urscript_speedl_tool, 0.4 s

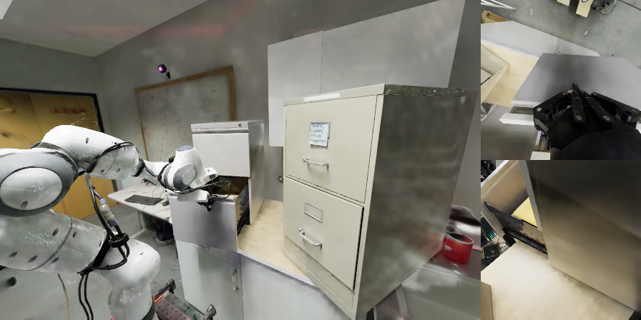R -175 427 811, 14 93 33, -96 4 29, 0. Camera 706, -1 23 97, 100 5 0

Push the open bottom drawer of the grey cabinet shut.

speedl(in_tool([-0.212, -0.003, 0.088, 0.01, -0.19, 0.01]), a=5)
rq_move(255)
